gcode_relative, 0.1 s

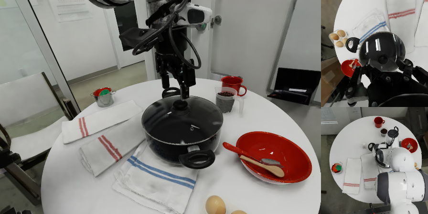R 600 -129 194, -2 -2 -100, 27 96 -2, 84. Camera 319 -385 403, 55 63 -55, 70 -70 -11

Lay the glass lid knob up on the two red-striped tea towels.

G4 P0
